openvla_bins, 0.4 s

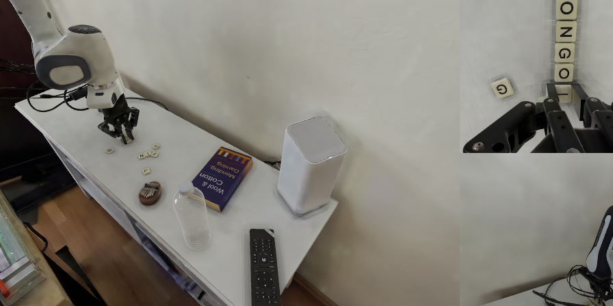R -342 -50 851, 2 72 69, 64 -54 55, 18. Camera 563, -3 -72 -70

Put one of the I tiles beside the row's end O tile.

128 128 128 128 127 127 1
